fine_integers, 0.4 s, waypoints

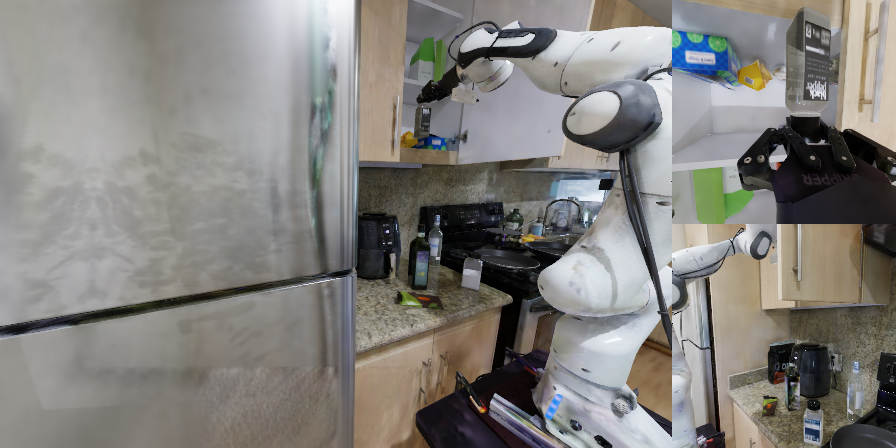R 621 -66 846, 95 15 -26, -15 99 0, 48. Camera -155 665 499, 91 -37 -20, -38 -93 -1
62067,-6553,84594,-1426,18320,1038,4763

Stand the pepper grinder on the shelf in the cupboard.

68467,-6252,83778,-1459,18619,1119,781
